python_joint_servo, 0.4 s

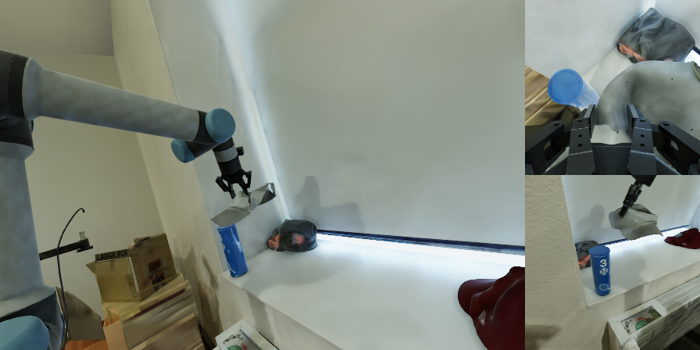R joints -192 -85 101 -125 -69 -35, 614 101 320, 36 29 -89, 48 -87 -10, 35. Camera 30 -474 369, 79 61 0, 58 -77 -27
arm.servo_j([-3.346, -1.482, 1.768, -2.173, -1.199, -0.618])
arm.gripper.move(0.035)

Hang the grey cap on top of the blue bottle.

arm.servo_j([-3.307, -1.473, 1.759, -2.177, -1.204, -0.605])
arm.gripper.move(0.000)
